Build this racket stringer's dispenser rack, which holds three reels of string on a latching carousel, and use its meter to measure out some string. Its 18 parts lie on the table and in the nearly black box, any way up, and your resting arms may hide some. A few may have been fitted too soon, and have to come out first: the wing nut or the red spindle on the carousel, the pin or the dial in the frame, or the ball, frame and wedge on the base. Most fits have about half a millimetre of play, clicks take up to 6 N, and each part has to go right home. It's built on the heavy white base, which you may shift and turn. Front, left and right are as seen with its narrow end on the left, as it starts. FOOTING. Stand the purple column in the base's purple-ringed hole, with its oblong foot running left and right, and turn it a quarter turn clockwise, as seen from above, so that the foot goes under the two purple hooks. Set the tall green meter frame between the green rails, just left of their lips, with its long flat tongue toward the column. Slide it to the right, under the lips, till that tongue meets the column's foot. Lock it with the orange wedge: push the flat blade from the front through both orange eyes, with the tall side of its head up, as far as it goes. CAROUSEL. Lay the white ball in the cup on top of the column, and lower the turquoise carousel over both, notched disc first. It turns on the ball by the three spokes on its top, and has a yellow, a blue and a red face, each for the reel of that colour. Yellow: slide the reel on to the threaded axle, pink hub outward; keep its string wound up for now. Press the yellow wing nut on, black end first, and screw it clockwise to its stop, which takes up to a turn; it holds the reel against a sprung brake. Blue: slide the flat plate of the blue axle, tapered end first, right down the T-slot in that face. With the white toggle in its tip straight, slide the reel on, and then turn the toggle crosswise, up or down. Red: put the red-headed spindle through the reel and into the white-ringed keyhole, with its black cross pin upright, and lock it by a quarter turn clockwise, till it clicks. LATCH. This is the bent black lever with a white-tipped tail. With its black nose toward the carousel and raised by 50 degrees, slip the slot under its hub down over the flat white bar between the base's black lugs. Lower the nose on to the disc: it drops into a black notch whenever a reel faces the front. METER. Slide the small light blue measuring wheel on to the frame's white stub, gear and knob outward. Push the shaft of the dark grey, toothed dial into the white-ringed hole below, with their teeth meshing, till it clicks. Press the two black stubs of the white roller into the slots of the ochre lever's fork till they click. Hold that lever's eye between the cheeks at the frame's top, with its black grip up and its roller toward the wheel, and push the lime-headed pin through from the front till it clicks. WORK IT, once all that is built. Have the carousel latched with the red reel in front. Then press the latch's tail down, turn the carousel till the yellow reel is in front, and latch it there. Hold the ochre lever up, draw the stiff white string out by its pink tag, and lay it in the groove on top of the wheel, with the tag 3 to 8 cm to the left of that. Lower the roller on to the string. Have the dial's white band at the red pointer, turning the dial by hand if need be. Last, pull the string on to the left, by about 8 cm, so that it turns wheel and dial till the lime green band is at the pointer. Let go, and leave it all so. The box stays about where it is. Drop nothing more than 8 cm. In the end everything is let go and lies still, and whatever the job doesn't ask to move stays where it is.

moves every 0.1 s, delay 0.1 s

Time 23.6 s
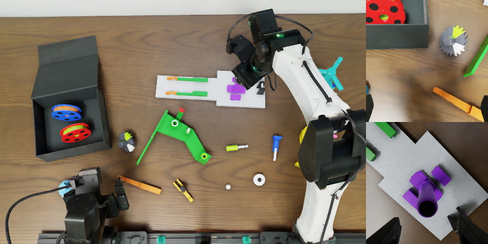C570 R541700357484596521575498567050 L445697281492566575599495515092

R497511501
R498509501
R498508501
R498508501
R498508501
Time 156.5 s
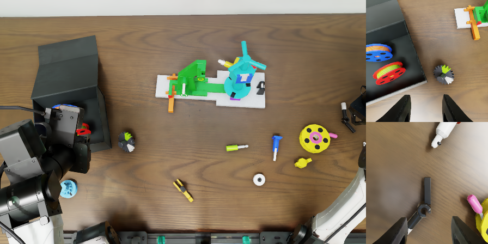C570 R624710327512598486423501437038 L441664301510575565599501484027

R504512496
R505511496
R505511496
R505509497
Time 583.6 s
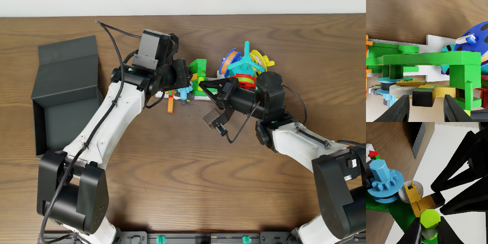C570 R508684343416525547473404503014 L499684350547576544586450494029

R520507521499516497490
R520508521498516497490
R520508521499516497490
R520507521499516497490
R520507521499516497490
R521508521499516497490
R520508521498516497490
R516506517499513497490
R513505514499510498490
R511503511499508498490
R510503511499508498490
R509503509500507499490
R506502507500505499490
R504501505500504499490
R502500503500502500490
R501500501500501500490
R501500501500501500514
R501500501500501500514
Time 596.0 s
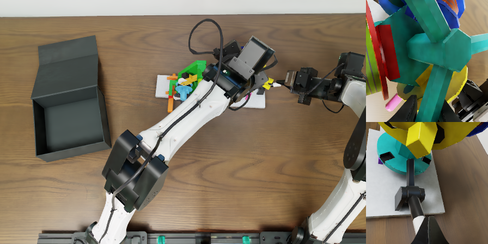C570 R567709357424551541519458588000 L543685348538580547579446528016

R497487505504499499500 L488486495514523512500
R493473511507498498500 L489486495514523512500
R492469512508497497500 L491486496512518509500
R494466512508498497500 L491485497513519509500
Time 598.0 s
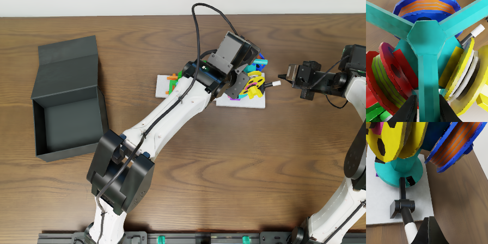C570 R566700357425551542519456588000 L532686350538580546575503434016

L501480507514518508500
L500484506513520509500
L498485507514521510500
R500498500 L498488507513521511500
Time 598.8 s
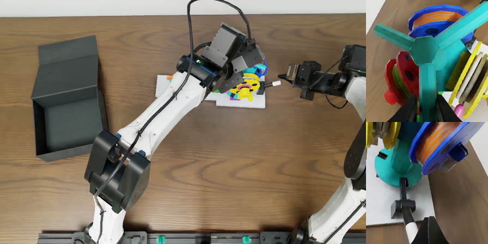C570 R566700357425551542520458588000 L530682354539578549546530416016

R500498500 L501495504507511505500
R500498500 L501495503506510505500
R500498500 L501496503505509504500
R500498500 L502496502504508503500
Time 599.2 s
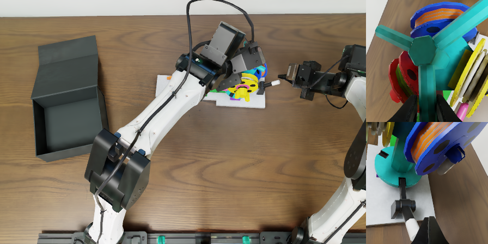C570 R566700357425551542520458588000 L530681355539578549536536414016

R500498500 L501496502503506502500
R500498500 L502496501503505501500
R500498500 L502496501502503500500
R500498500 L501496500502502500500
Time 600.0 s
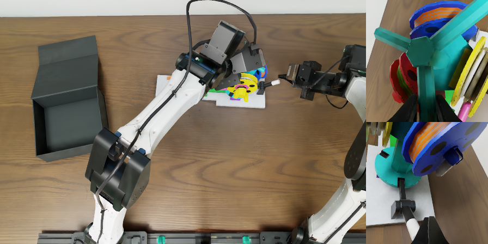C570 R566700357425551542520458588000 L530681355539578549530539413016

L501496500
L501497500
L501497500
L501497500
L500497500
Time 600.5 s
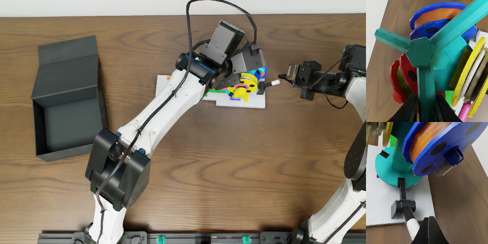C570 R566700357425551542520458588000 L530681355540578549530540413016

L500497500
L500498500
L500498500
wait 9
L500498499500500500512
L500499499500500500512
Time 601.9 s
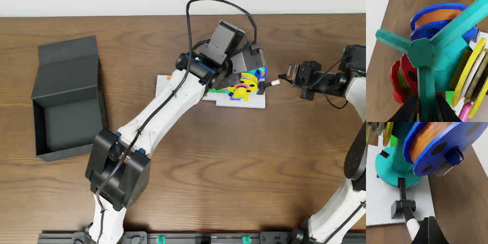C570 R566700357425551542520458588000 L530681356540577549530540413019

L500499499500500500507
hold
hold
hold
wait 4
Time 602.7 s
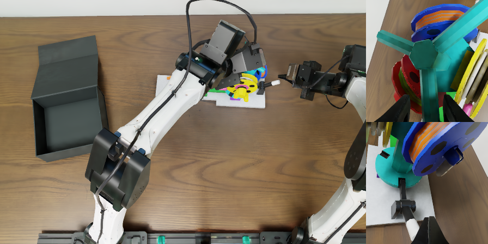C570 R566700357425551542520458588000 L530681356540577550530540413028

hold
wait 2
R505485501502500499523 L495496493
R509471502504501498523 L489492487499500501500
R513459505506501497515 L485489482
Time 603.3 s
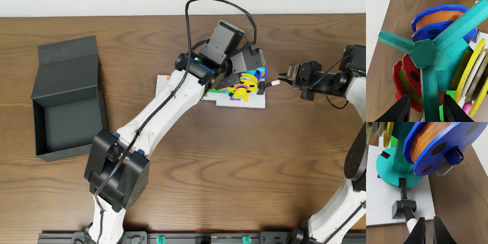C570 R566699356425552541520459589015 L529680355540577550530540414028

R503468497502503496500 L481488483495497499500
R491485484495504496500 L478491486492495497500
R484502475488504498500 L479496490490493496500
R481516473483509498500 L478502494487489493500
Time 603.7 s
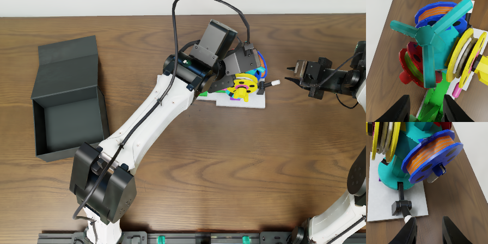C570 R568690353428554544522457587022 L524673350540577549533538413028

R481523473482513497500 L478506496484487490500
R481526472482518496500 L477509497481485488500
R483528472481521497500 L477509496480484487500
R489522480484517499500 L487508496485488490500
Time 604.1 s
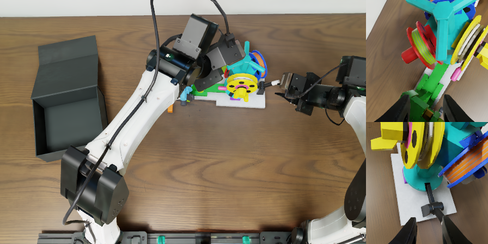C570 R561695343435562544529467590022 L516672350540580544547524415028

R491524481484519500500 L488506495485488489500
R489526481486521499500 L486507494484487489500
R485528476485524500500 L481507494481484487500
R485528476485526501500 L479507494481483487500
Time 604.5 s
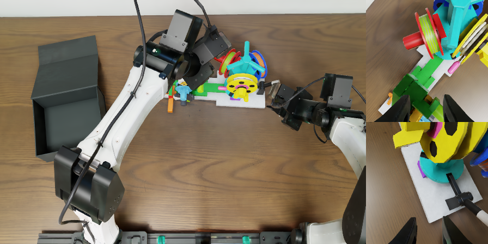C570 R557702336444568547544476587022 L510672349543581540559507420028

R489527479486529502500 L482506494480483486500
R492527481486531503500 L484505495481483486500
R494525484488532504500 L485504497481483486500
R494522487490533505500 L485503497481483486500
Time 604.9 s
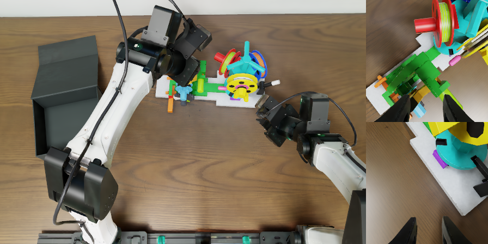C570 R551709328455572553563484576022 L503673349547581535572487432028

R494518489492533506500 L485502497481482485500
R495516491493533507500 L486501498481482485500
R495510495496532508500 L486502496480482485500
R494506497499532509500 L486502494480483485500
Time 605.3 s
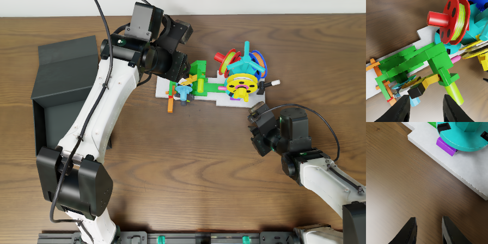C570 R547713324464573558579491560022 L498672349551580531580470448028

R493500499501531511500 L487502493480483485500
R493498499502530513500 L487503492479483486500
R495496501503529514500 L490507492479483486500
R495495502503528515500 L492509493479483485500
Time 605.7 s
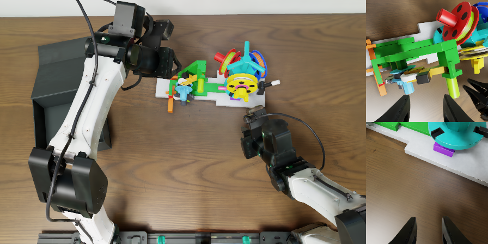C570 R542713323473567569593500536022 L492672348557578527582450472028

R496494503504526516500 L506520496483487488500
R495493503505525517500 L519527501488492491500
R496494502504524518500 L519523500491496495500
R496495502503523518500 L513519497492498497500
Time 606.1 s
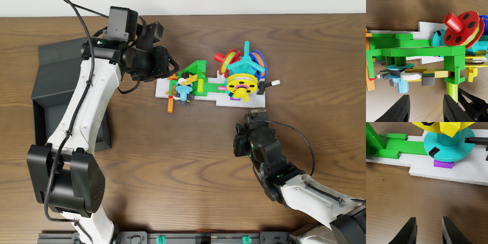C570 R537708324477557579597516516022 L492675349561575527579440489028

R497496503503522519500 L509517497493500498500
R496496504504521519500 L507517497494500499500
R497498503503520519500 L507517497494501499500
R497499503503519519500 L506517497494501499500
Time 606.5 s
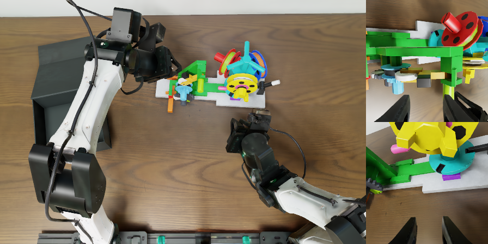C570 R534703325480547586593536502022 L493675349562574526578438491028

R497498504503519520500 L506515498495501499500
R496498504503518520500 L504513499496501500500
R495496506503517521500 L502508499
R494494508504517521500 L501502500
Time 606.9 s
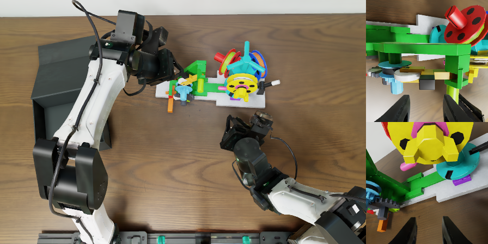C570 R531700326484540590585553492022 L494679348562575523578437493028

R493492510504516522500
R491490511505516523500
R490489512506515524500
R489491512506514524500
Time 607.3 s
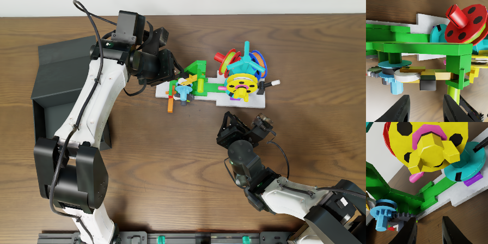C570 R529697328488531594567573484022 L495679348562575522578437493028

R490494512506514524500
R489496513505513524500
R491502517505513523500
R493506521505512523500
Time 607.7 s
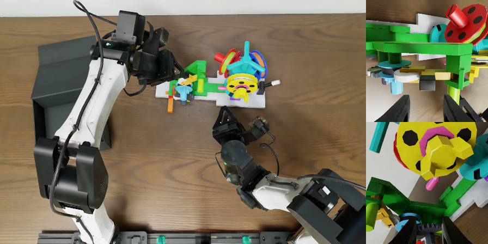C570 R526694331492522597545588483022 L495679348562575522578437493028

R495509516503510516500
R498510515501507509500
R499508516501505505500
R499508517500504503500
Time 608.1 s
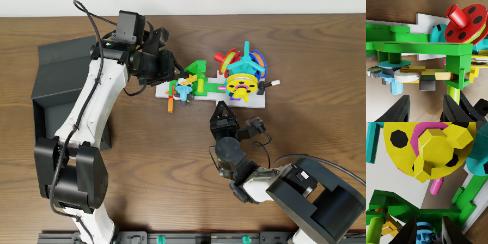C570 R524696335495518598529594484022 L495679348562575522578437493028

R499509516500503501500
R497508514
R497509513
R497508513
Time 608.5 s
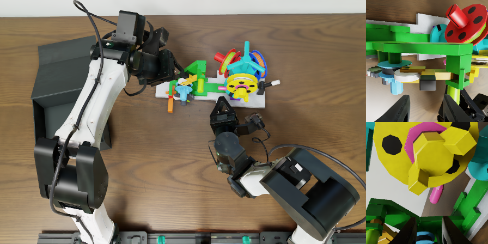C570 R524697338497517598527595484022 L495679348562575522578437493028

R497508514499500501500
R496507511
R496507508
R495507506
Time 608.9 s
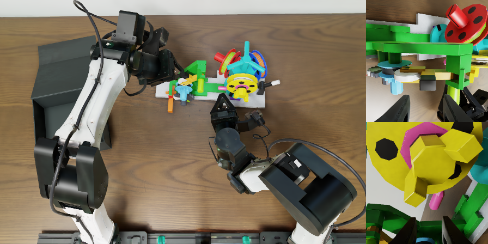C570 R525697341497517598526595484022 L495679348562575522578437493028

R496507506
R497507506
R497508505
R498506503
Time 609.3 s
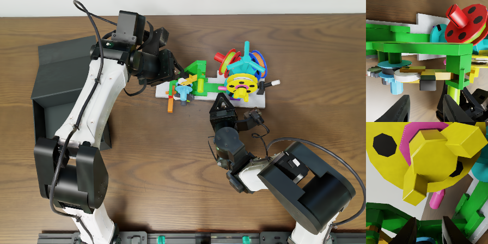C570 R524698341496517598526595484022 L495679348562575522578437493028

R499503502
hold
hold
R501502500
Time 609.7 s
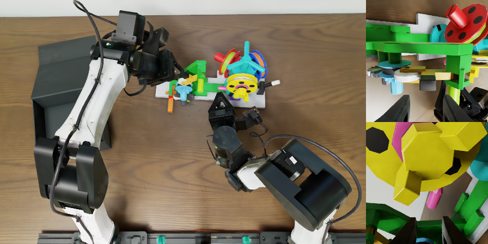C570 R523698342496518598526595484022 L495679348562575522578437493028

hold
hold
hold
hold
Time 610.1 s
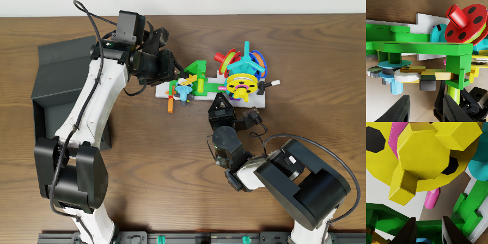C570 R523699342497518598526595483022 L495679348562575522578437493028

L502502500500499499500
L504503500
L506506499
L506509497499498499500
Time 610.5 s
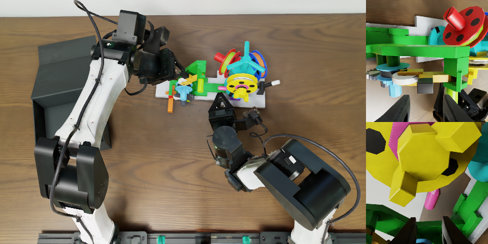C570 R523699342497518598526595483022 L496679349563574524577437492028

L505511496498498500500
L501510494497498500500
L499507496498498500500
L498506496
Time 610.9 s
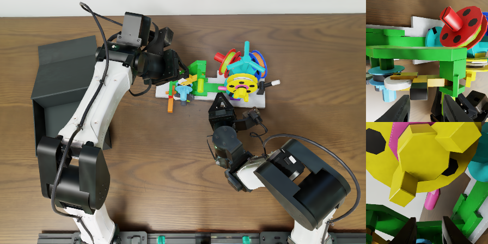C570 R523699342497518598526595483022 L498680349564573524577436492028

L498505496
L498505496
L498505496
L498502497
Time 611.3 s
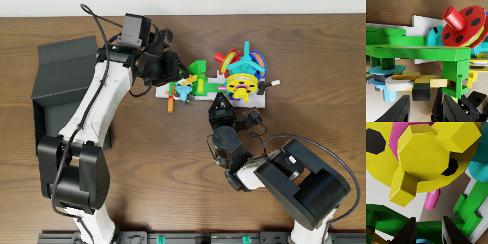C570 R523699342497518598526595483022 L498681348563574523577436493028

L498499499
L498497500
L499496500
L499496500
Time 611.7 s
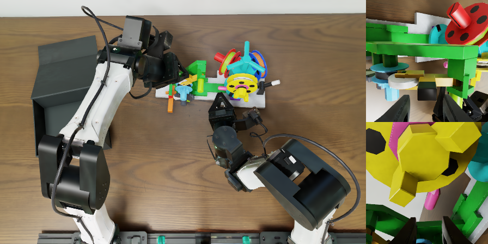C570 R523699342497518598526595483022 L497683348563574523577436495028

L499496500
L499496500
L499496500
L500497500
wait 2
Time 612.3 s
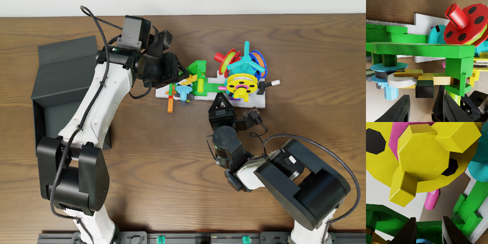C570 R523699342497518598526595483022 L497682348563574524577436494028

L503508502499500501500
L506515503498500501500
L508520503497500501500
L508525501495500501500
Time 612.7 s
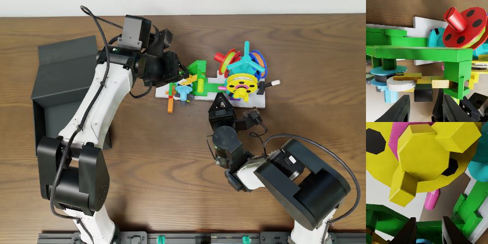C570 R523699342497518598526595483022 L498681349563573525577436493028

L507528500494500501500
L506527500493500501500
L504517499495500501500
L503506499498500501500
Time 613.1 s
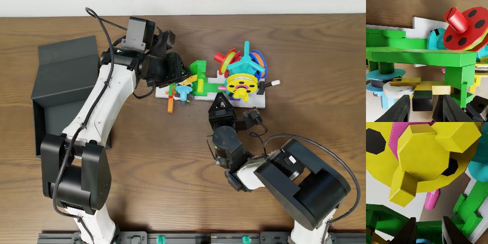C570 R523699342497518598526595483022 L499684349563573525577436494028

L503505499
L503505499
L503505499
L502505499
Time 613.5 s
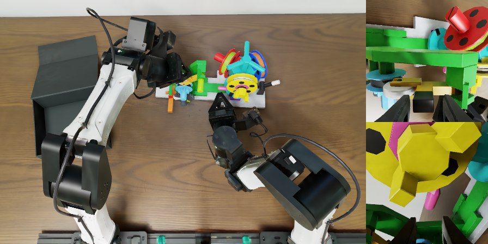C570 R523699342497518598526595483022 L499684349563574525577437494028

L503505499
L503504499
L502504499
L501504500
L500504500
L500504500
L500504500
L500504500
L500504500
L500503500
L500502500
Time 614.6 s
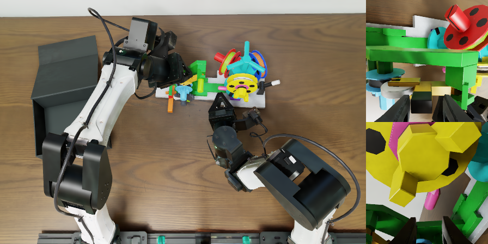C570 R523699342497518598526595483022 L500684349563574525577437494028

hold
hold
L500499501500500499472
L500499501500500499472
